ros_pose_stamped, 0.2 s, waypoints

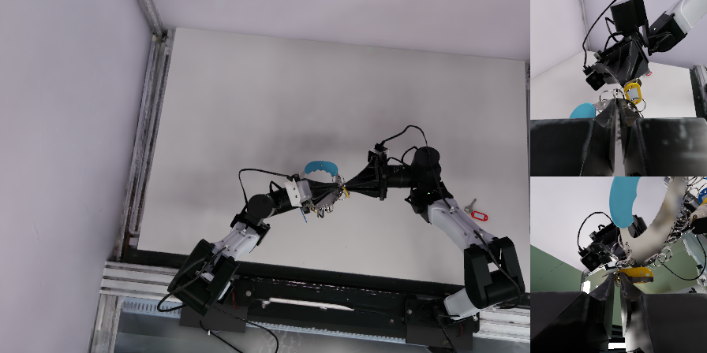R 287 -9 219, -6 99 -10, -56 -12 -82, 3. L 278 38 216, 39 -90 19, -92 -39 2, 2. Camera 11 173 1369, 23 3 -97, 11 -99 0
right_pose: {position: {x: 0.2874, y: -0.0086, z: 0.2190}, orientation: {x: -0.715, y: 0.197, z: 0.216, w: 0.635}}
right_gripper: {position: 0.0026}
left_pose: {position: {x: 0.2779, y: 0.0381, z: 0.2161}, orientation: {x: 0.536, y: -0.345, z: 0.639, w: 0.431}}
left_gripper: {position: 0.0016}

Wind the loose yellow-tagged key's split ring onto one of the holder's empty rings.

right_pose: {position: {x: 0.2880, y: -0.0100, z: 0.2197}, orientation: {x: -0.715, y: 0.195, z: 0.212, w: 0.637}}
right_gripper: {position: 0.0000}
left_pose: {position: {x: 0.2794, y: 0.0405, z: 0.2163}, orientation: {x: 0.535, y: -0.343, z: 0.642, w: 0.428}}
left_gripper: {position: 0.0000}
